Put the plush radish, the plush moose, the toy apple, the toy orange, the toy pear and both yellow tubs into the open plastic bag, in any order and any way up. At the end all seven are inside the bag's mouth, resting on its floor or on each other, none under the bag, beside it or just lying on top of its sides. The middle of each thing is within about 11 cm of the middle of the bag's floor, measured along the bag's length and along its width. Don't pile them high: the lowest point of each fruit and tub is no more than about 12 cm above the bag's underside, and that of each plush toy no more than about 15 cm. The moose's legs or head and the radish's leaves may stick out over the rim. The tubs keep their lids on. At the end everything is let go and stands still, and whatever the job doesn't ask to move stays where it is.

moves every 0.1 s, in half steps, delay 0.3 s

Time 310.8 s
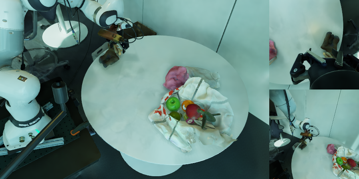C550 R476715516499600499413500550089e410585441

R495526557502488499500
R499526551502490499500
R501524548502492499500
R504522544502494499500
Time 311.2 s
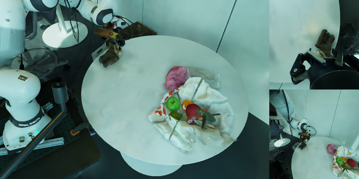C550 R469718524499600499410500543089e409588444

R507518541502494499500
R510516537
R511516535
R510516533502496499500
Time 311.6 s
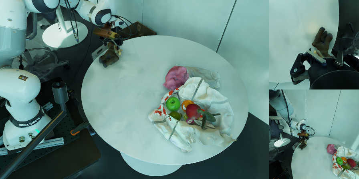C550 R466720528499600499408500540089e408591446

R508516532
R510514528
R514512527
R519510522
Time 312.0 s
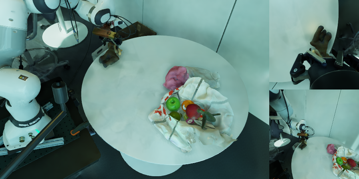C550 R465721530499600499408499539089e408592448

R520508520
R520508520
R519508518
R518508516
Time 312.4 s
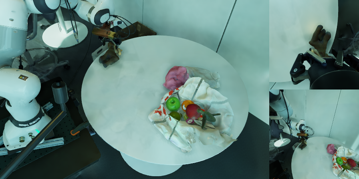C550 R464722531499600499408499538089e408593448

R516506511
R511504506
R505500502
hold
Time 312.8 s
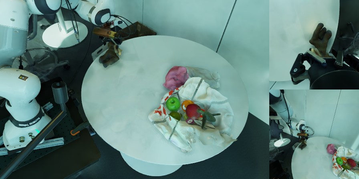C550 R466723533500600500408500538089e409594449

R493496499
R490496498
R492498497
R494498496
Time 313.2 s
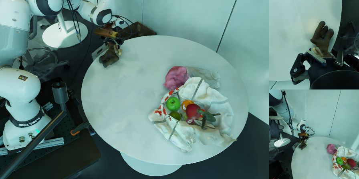C550 R467723533500600500408500538089e409596450

R497496497
R497496497
R497496497
R497496497
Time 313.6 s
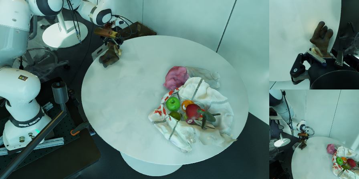C550 R467723534500600500408500538089e409596450

R497496497
R497496497
R497498497
R498498496
R498500496
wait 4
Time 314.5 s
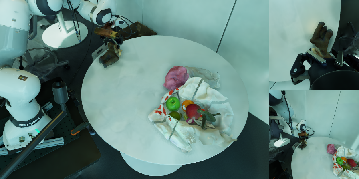C550 R467723533499600500408499538089e409595449

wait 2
R499500494499512498500
R499500487499526498500
R499500483499540498500
R501498482499548498500
R500498480498550496500
R500498480499552494500
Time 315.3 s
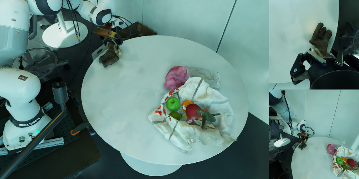C550 R466723532498600500411498545089e409594449

R500528485499538494500
R501558493499524494500
R505564498499514494500
R511584504500510491500
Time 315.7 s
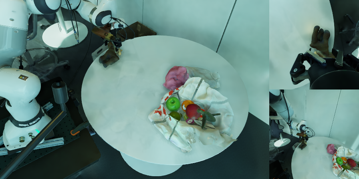C550 R465723529497600500423498564089e408594449

R511598510500506491500
R511580515501506493500
R512570517501504493500
R516558521504504494500
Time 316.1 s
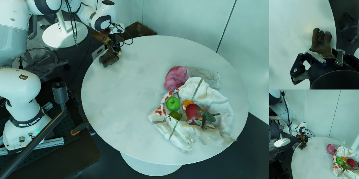C550 R464732527497600499425498567089e408596451

R518542520502504495500
R520540515502504495500
R519538513501504493500
R519538513501504493500
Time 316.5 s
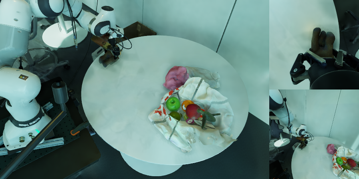C550 R463737527497600499426498567089e408600453

R521536513501504493460
R520536511501504493460
R520536511499504494460
R516548502498502495460
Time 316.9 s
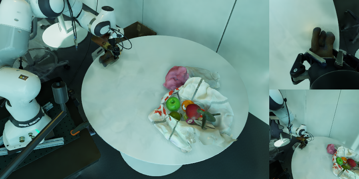C550 R463737527497600500426498567087e409599452

R511558500496502495460
R507562497496502495460
R520542480496502495460
R529524463493502494460e505508502
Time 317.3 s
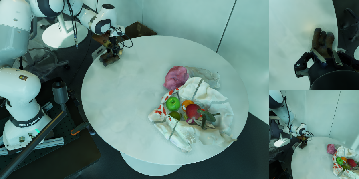C550 R465734529497600502426497568053e409598452

R546516440493502494474
R558504424493500494483
R570492412493498494493
R560488427496498495500
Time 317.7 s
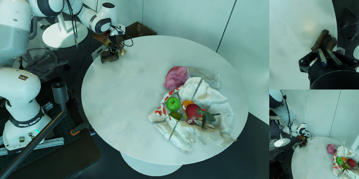C550 R467732528498600503427496568007e410597450

R558476433498498495500
R557468435498498495500
R559464432498496495500
R551468442498496495500
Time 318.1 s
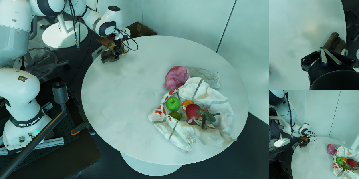C550 R475731517497600501427498569000e413594447

R554470439498498495500
R556470434498498495500
R561470427498498495500
R553474437498496495500
